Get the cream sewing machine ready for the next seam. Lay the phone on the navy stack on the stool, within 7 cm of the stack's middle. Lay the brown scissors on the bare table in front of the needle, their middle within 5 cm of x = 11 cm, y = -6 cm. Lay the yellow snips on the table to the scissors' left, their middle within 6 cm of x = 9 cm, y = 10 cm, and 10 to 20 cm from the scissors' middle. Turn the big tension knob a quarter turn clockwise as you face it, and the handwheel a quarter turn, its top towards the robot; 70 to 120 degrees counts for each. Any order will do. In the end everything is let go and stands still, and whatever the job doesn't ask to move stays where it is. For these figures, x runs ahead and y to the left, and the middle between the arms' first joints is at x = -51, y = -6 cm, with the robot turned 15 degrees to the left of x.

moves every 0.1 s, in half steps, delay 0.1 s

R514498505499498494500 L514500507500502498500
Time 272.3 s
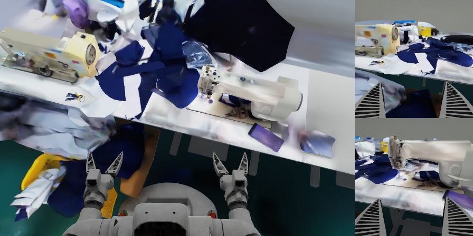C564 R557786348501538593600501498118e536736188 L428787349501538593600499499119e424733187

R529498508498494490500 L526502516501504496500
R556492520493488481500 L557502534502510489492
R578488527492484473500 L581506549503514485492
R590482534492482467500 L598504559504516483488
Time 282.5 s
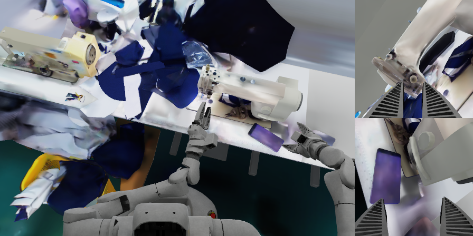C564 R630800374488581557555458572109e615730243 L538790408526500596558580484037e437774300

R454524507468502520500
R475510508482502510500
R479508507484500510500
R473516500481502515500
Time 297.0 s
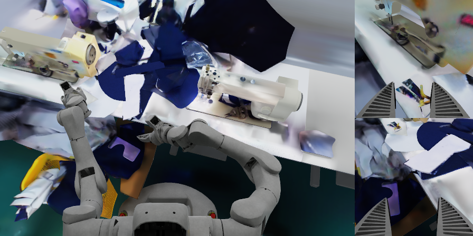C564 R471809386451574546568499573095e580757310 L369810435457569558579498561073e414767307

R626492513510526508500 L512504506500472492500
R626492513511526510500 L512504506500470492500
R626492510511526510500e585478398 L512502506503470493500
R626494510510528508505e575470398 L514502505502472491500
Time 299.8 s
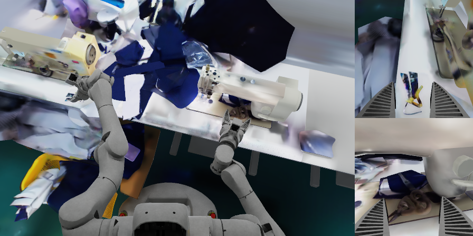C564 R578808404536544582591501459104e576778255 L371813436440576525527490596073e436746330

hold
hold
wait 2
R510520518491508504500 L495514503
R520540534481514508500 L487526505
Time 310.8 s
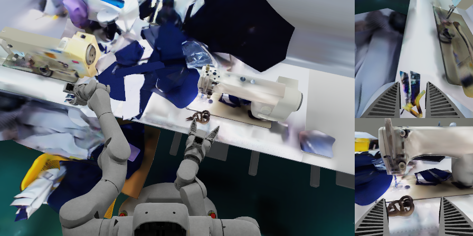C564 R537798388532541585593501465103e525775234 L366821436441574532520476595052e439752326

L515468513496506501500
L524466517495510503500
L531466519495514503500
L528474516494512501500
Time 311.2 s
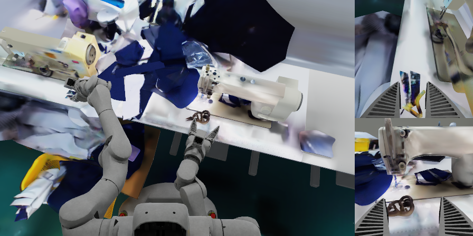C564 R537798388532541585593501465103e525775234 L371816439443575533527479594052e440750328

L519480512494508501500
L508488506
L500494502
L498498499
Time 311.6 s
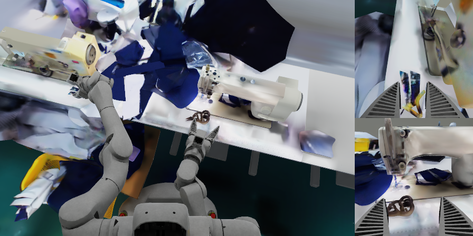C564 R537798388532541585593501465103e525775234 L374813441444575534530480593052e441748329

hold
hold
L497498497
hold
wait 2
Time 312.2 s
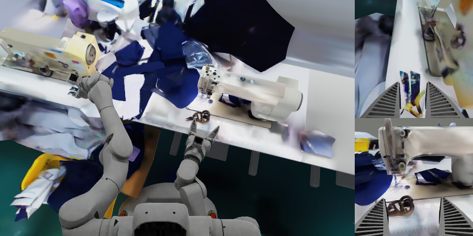C564 R537798388532541585593501464103e525775234 L374813441443575534530481593052e442749328

hold
L516500496500506502500
L529498493501512506500
L567500486502524510500
L595500478501534512500
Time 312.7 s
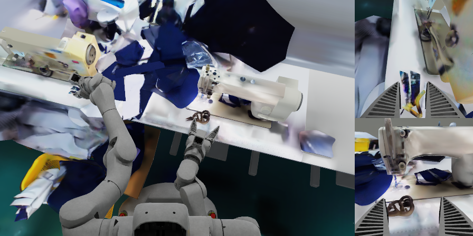C564 R537798388532541585593501464103e525775234 L379808441443571540539481590052e445754323

L611516464499538513500
L603522455497538515500
L605518457497540515500
L608514462499540515500
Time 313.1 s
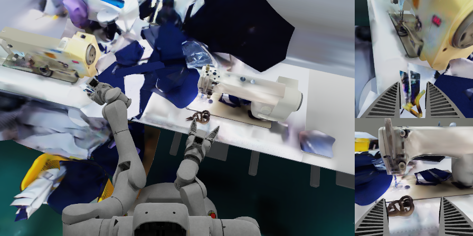C564 R537798388532541585593501464103e525775234 L402807437449565556565486575052e449767307

L609510464499540515500
L604508463500540516500e468546425
L603508466499540515500e454540435
L592512464497540513500
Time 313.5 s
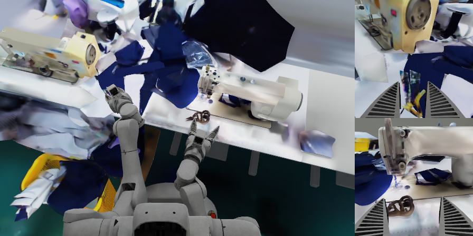C564 R537798388532541585593501464103e525775234 L426806432461559571585493553052e448775294

L599510468494540510500
L606508471493542506500
L609510472490542500500
L607512473487542499500
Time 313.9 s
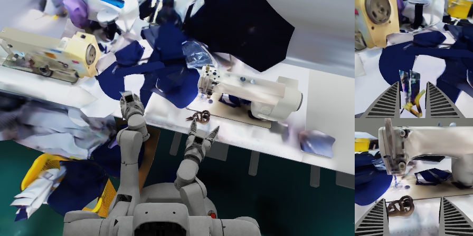C564 R537798388532541585593501464103e525775234 L447807426480561576597499526052e442778289

L611512476485542495500e468494528
L610508478484540493500e461486542
L603506482485540495500
L603508482483540496500
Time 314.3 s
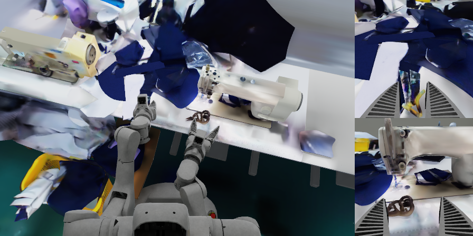C564 R537798388532541585593501464103e525775234 L472810421506570571600495497052e434776295

L589514483484538500500e425456575
L583518487485536499500e445452571
L549522497492520500500
L525526502498508499500
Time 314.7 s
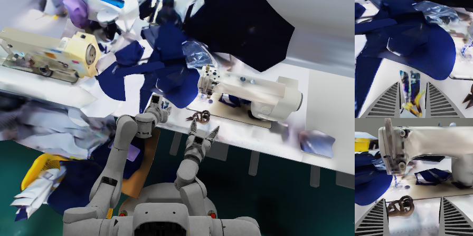C564 R537798388532541585593501464103e525775234 L489814417521576561597493475052e424770305

L519528502
L509530502
L504518501
L502508500e489494505
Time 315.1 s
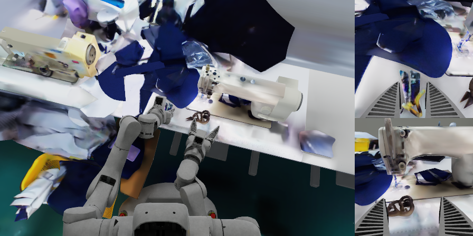C564 R537798388532541585593501464103e525775234 L492819417523576561596492474052e422769307

L500502502500498500520e491494506
L500502502500500500520
L496502501498500500514
L494502501
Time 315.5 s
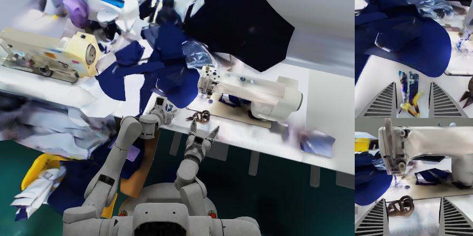C564 R537798388532541585593501464103e525775234 L493819417523576561596492474069e421768307

L496502501
hold
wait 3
L497476495
L496452491
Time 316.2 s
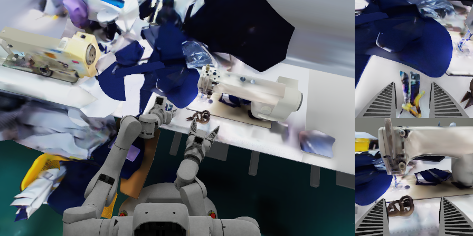C564 R537798388532541585593501464103e525775234 L491818417521577560597493475070e421769306

L492434475512500497500
L483430461521498495500
L467446448524496496500
L461456449524494498500
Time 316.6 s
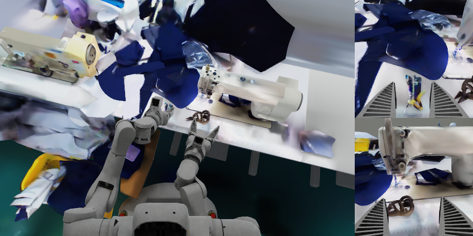C564 R537798388532541585593501464103e525775234 L487804412522569569597494475070e419773299

L469472462518496498500
L481486474510498498500e458502461
L491494488
L499498494
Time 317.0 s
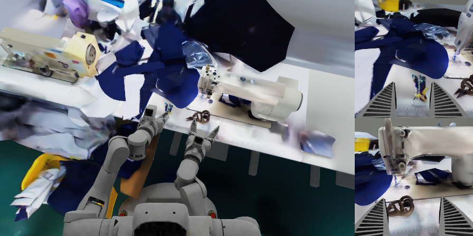C564 R537798388532541585593501464103e525775234 L482800406520562576597496477070e412775289

hold
L504498499
L504498499
hold
hold
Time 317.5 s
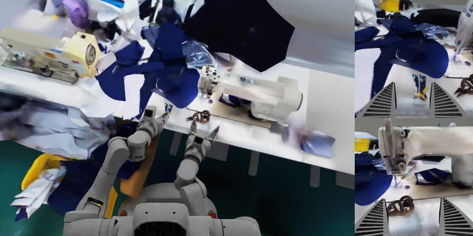C564 R537798388532541585593501464103e525775234 L482800406520562576597496477070e411775289

hold
hold
hold
hold
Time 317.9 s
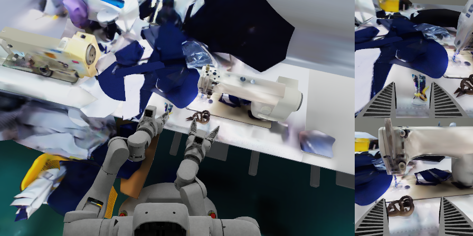C564 R537798388532541585593501464103e525775234 L482800406521562576597496477070e411775289

hold
hold
hold
hold
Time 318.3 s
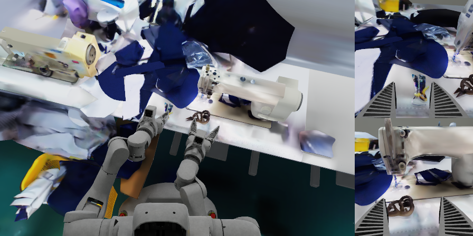C564 R537798388532541585593501464103e525775234 L482800406521562576597495477070e411775289

hold
hold
hold
hold
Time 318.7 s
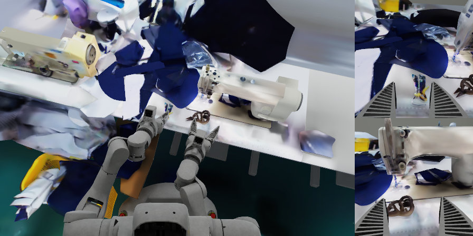C564 R537798388532541585593501464103e525775234 L482800406521562576597495477070e411775289

done
